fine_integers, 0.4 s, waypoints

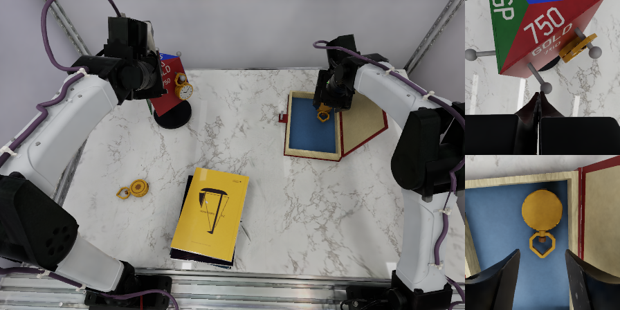R 530 -213 62, 49 -10 -86, -19 -98 0, 52. L 454 267 214, 71 11 -69, 15 -99 -1, 0. Camera -3 24 704, 48 7 -87, 5 -100 -5
53045,-21282,6170,29725,-2775,8010,5216,45358,26659,21449,-28201,-2030,-12053,0

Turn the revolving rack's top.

53032,-21288,6141,29723,-2776,8000,5096,48640,23270,21406,-27041,-4842,-11926,0
